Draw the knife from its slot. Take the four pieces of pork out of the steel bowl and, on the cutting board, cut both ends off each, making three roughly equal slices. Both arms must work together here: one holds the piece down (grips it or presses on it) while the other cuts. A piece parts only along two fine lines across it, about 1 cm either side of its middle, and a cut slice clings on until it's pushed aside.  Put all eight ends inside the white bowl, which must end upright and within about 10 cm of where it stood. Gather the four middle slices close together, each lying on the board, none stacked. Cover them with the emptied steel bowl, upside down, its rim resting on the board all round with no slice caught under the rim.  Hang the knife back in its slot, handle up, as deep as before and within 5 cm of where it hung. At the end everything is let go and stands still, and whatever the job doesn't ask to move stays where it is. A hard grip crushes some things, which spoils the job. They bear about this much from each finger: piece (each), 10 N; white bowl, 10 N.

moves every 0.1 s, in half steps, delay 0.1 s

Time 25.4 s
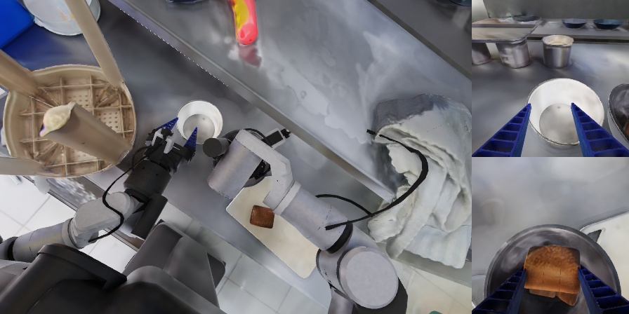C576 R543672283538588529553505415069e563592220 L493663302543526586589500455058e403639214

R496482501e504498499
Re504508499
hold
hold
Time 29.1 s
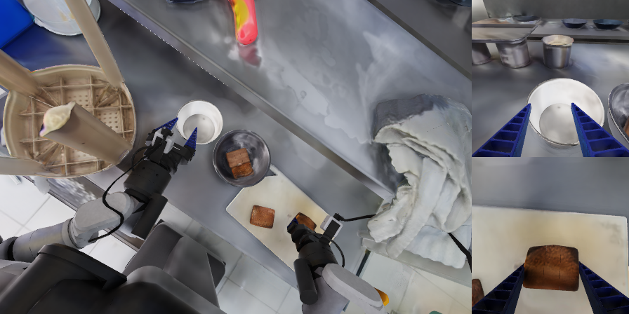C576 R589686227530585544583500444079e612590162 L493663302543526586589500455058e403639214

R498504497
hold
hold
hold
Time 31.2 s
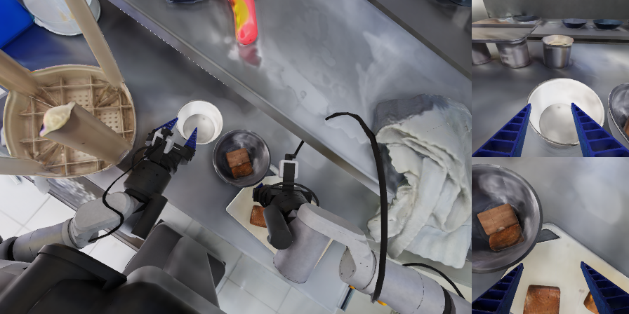C576 R557665259514589544599487494084e597584197 L493663302543526586589500455058e403639214

R447488550498480501500
R447492553499480503500
R452496547499482506500e473520528
R470496530499488503500e484518516
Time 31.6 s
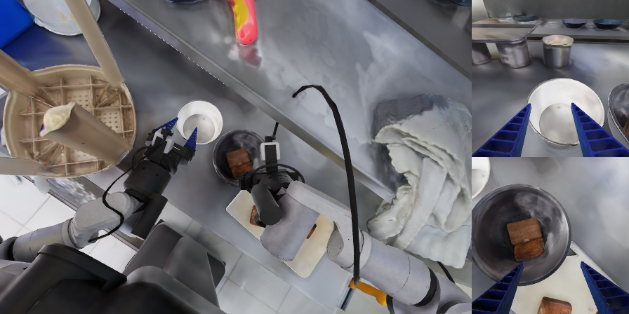C576 R546663269507590544599488510084e591584204 L493663302543526586589500455058e403639214

R476506521499492503500
R474510522499490503500
R476510521499490503500
R482508517498494501500
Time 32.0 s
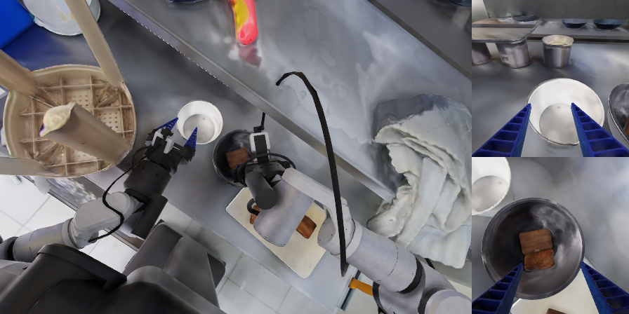C576 R541664275502590544598489517084e587587207 L493663302543526586589500455058e403639214

R485506513498494501500
R486504512
R490504510499496503500
R488504508
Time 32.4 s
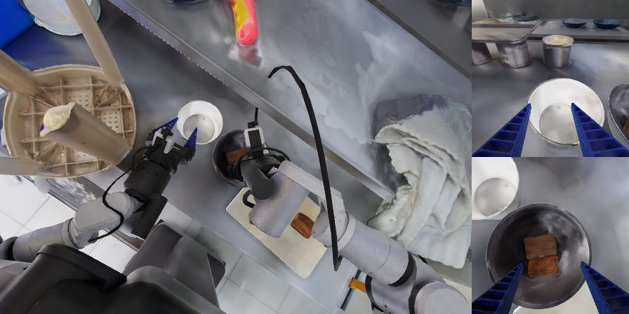C576 R538665278500590544597490521084e585588209 L493663302543526586589500455058e403639214

R490504507498496501500
R487504506
R493502507
R495502503
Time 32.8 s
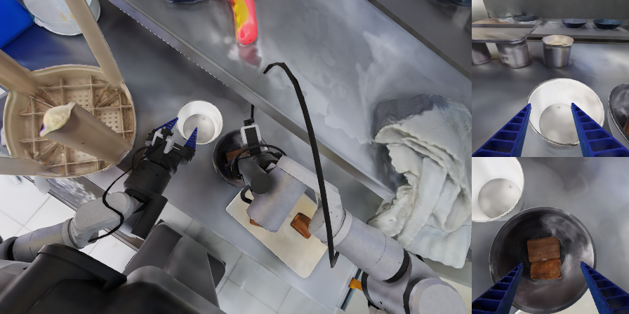C576 R537666279498590543597491523084e584589210 L493663302543526586589500455058e403639214

hold
hold
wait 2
R490528507498498501500
R486556515497498502500
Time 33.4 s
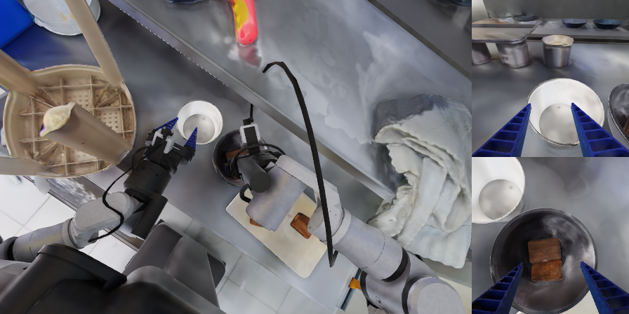C576 R536667280498590543597491524084e583590211 L493663302543526586589500455058e403639214

R488570515494500502500
R491568516494502502500
R497558509487498502500
R503550501478494500500
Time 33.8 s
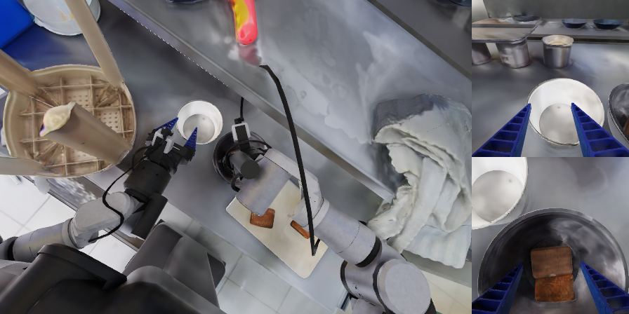C576 R532680283496592539596494526084e577596214 L493663302543526586589500455058e403639214

R510538500477494501500
R509536496474492501500
R507520500487496502495
R501508504499502503495
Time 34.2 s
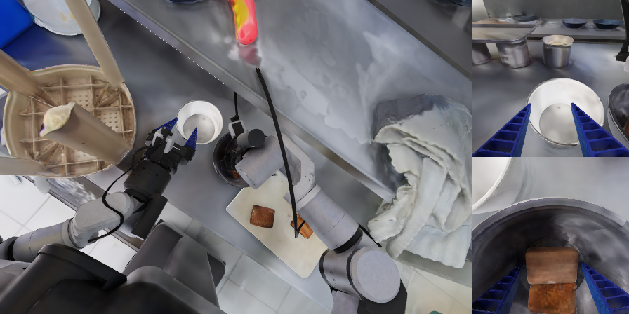C576 R533688282493597523594499533084e570601217 L493663302543526586589500455058e403639214

R502502503501502502495
R500502500500500500495
R500500500500500500495
R500500500500500500495
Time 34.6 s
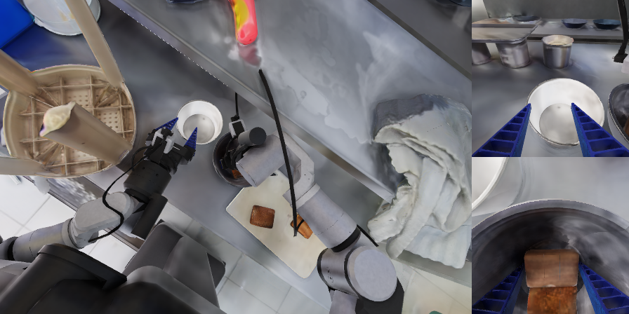C576 R533689282493597523595500532077e569601217 L493663302543526586589500455058e403639214

R500500500500500500495
R500500500500500500495
R500500500500500500495
R500500500500500500495
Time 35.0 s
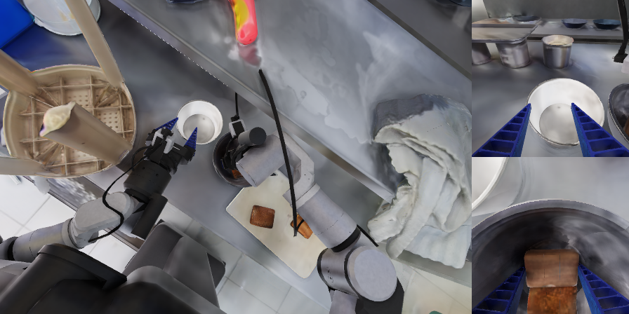C576 R533689282493597523595500532070e569601217 L493663302543526586589500455058e403639214

R500500500500500500495
R500500500500500500495
R500500500500500500495
R500500500500500500495
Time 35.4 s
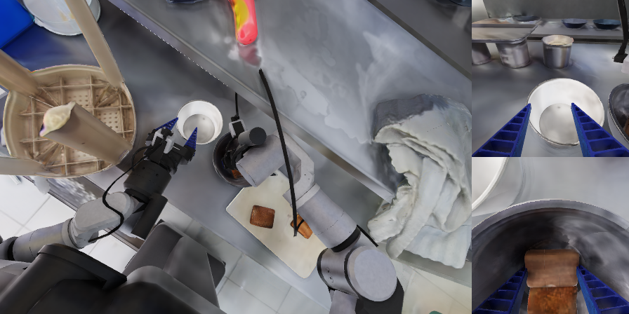C576 R533689282493597523595500532066e569601217 L493663302543526586589500455058e403639214

R500500500500500500495
R500500500500500500508
hold
R498480504514508500500
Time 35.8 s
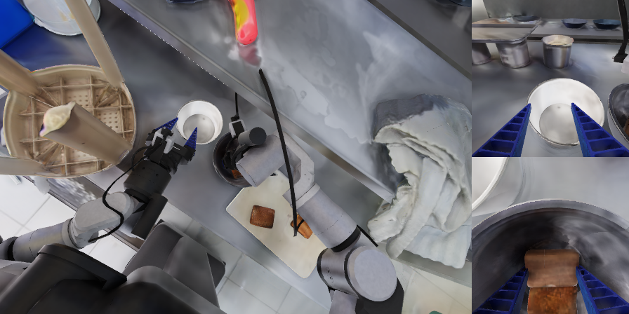C576 R533689282493597523595500532065e570601216 L493663302543526586589500455058e403639214

R494458506529514497500
R498436497527508496500
R499426488519504499500e544472480
R512414489516506499500e542472476
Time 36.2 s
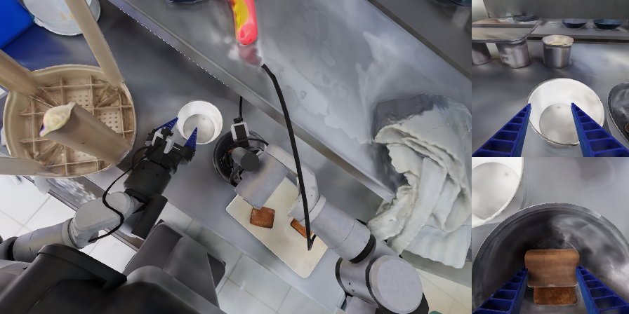C576 R533680283497592538597494524065e577596214 L493663302543526586589500455058e403639214

R509410484513504501500
R506444491507500500500
R502478499
hold
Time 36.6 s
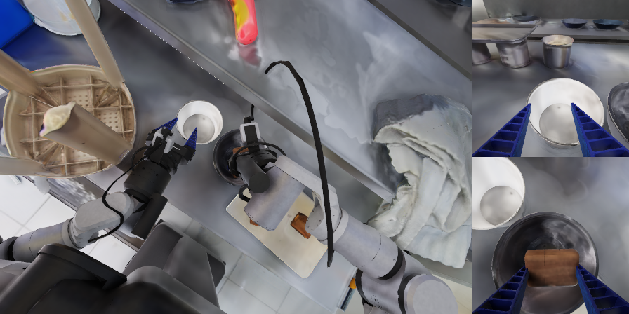C576 R535666281498589545597492521065e583591210 L493663302543526586589500455058e403639214

hold
hold
R511494471496508501500
R522490444493516500500
R526486434494518502500
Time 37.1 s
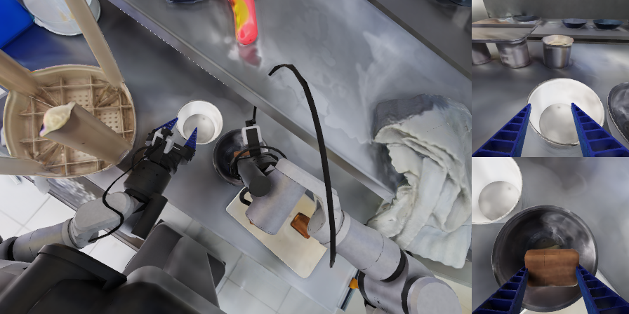C576 R537666277500590543598492517065e585590209 L493663302543526586589500455058e403639214

R514490459497510502500
R516494460494510502500
R522496444492516503500
R530496434494520502500
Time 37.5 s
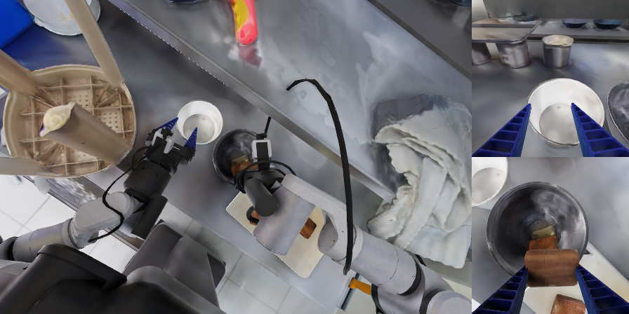C576 R541664266503592539600494507065e590589205 L493663302543526586589500455058e403639214

R516500456496512501500e519510482
R515504458494512502500e518516480
R522508447493516504500
R531508435493520504500
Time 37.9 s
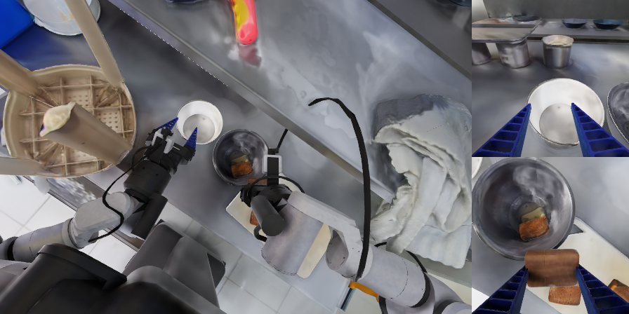C576 R546664256506594535600495495065e594589201 L493663302543526586589500455058e403639214

R520506458497512502500
R521508459497512502500
R529512447493520504500
R537514436493522504500
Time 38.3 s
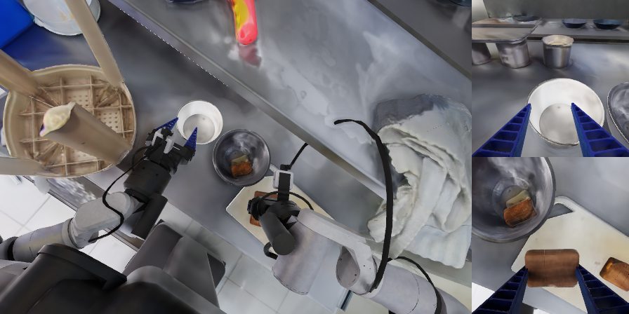C576 R551666245508595530599497484065e599590194 L493663302543526586589500455058e403639214

R519508460495512503500
R521508459495514503500e519516468
R530510448494520506500e525516452
R538514438492524506500
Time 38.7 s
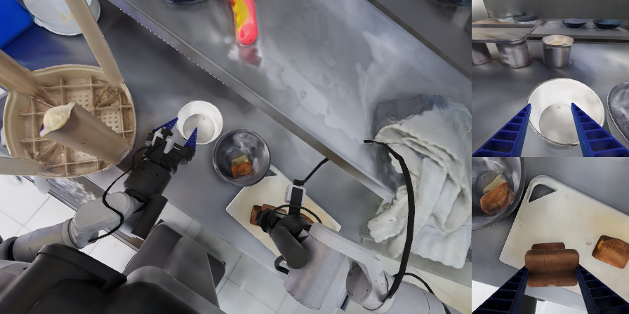C576 R557668235509596525596499472065e604591187 L493663302543526586589500455058e403639214

R523508463495514503500
R523508463495514503500
R530512448494520506500
R538518438492524506500
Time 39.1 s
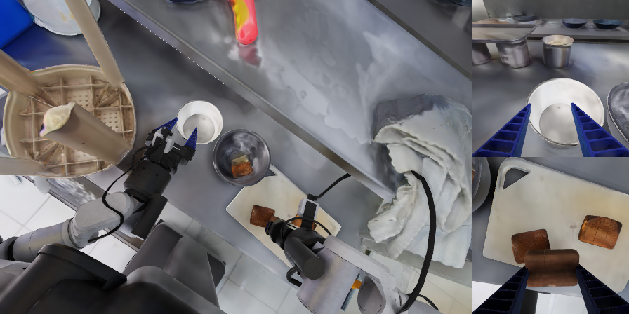C576 R563670226509598520591500459065e608592177 L493663302543526586589500455058e403639214

R520512462495514503500
R520512462495514503500
R528518449493520504500
R536524439492524506500e512506432
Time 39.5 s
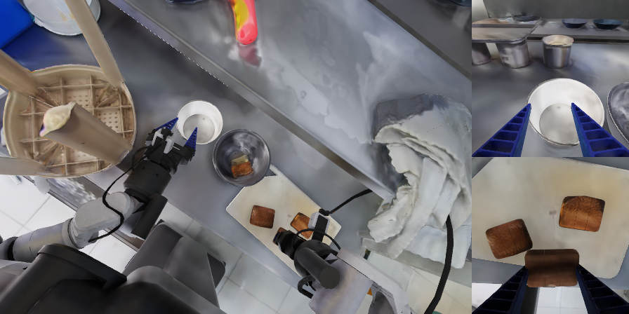C576 R569673216509598515586500448065e611591167 L493663302543526586589500455058e403639214

R520516462493514504500e506508455
R519526468495512503500
R525540462496516505500
R524538460495514503500
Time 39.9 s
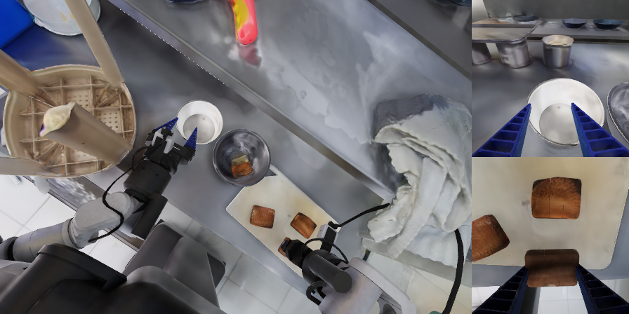C576 R574678208507599510579501439065e613592158 L493663302543526586589500455058e403639214

R511540481497506499500
R502548496
R495534496498502501519
R498510497498502501519
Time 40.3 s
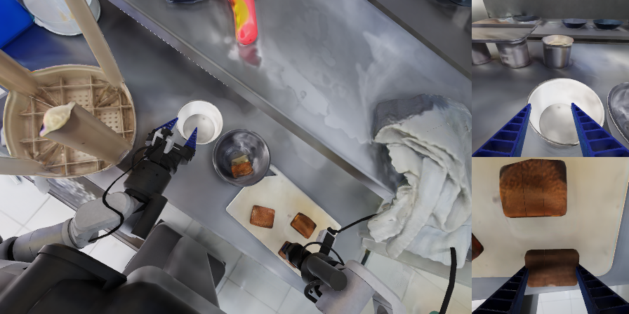C576 R576686204507599508576500435068e613595154 L493663302543526586589500455058e403639214

R500500500501502502512
hold
hold
hold
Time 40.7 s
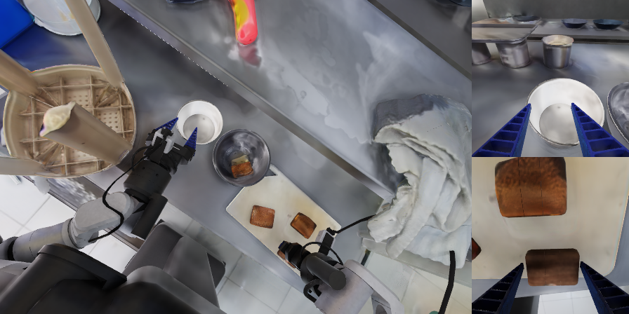C576 R576687204507599509576501435083e613595154 L493663302543526586589500455058e403639214

hold
R500468500
R500432500
R490438531504488495500
R474464554507480493500e497518560
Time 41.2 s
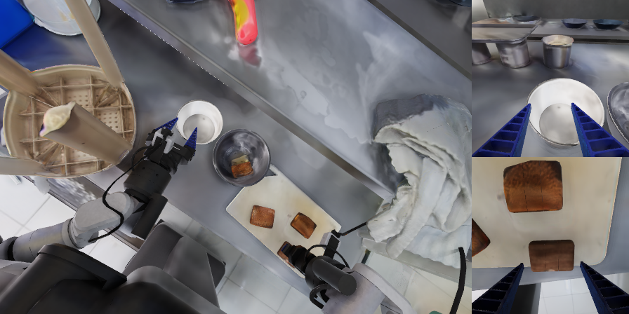C576 R575679204506599508576500435083e613592155 L493663302543526586589500455058e403639214

R461474563506478494500e492528573
R477482545504486495500
R475484546507486496500
R470482552506482494500
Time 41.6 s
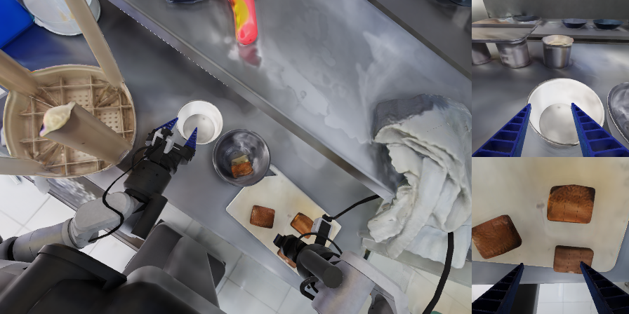C576 R569674214509599512584499446083e611595167 L493663302543526586589500455058e403639214

R461480560507478493500
R475488541506486494500
R476490543504486495500
R471488553504482495500
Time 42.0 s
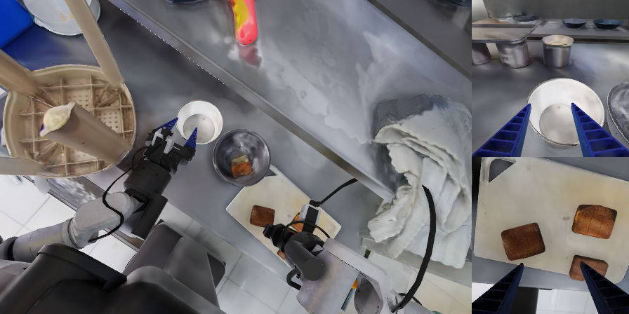C576 R563671224511598517590497457083e608596178 L493663302543526586589500455058e403639214

R463486564507480493500
R478492542506488494500
R478492542504486495500e479480541
R472490555503482493500e470476549
